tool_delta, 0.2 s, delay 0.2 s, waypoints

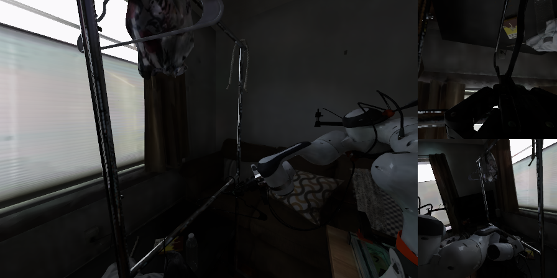R 125 444 723, -78 56 27, -32 1 -95, 6. Camera 806, 0 18 98, 100 1 0

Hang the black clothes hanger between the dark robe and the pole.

R512524526499498500494
